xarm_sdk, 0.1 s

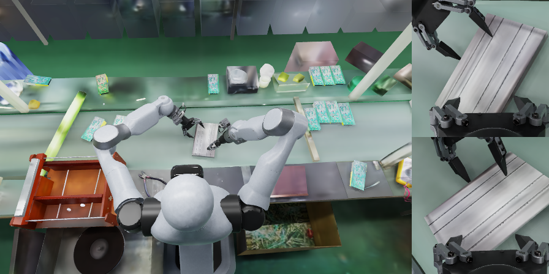R 453 -116 24, 21 42 -89, 67 -72 -18, 90. L 532 -39 32, -14 -59 -79, -41 76 -50, 90. Camera -157 -35 1247, 48 -3 -88, -5 -100 1
right.set_servo_cartesian([453.5, -115.6, 23.8, -168.5, -25.3, 38.2])
right.set_gripper_position(850)
left.set_servo_cartesian([532.3, -38.6, 32.3, -148.0, -20.7, -163.9])
left.set_gripper_position(850)

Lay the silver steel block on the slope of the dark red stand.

right.set_servo_cartesian([459.3, -93.8, 48.8, -167.3, -28.2, 39.1])
right.set_gripper_position(848)
left.set_servo_cartesian([526.1, -64.6, 65.4, -144.1, -21.6, -165.8])
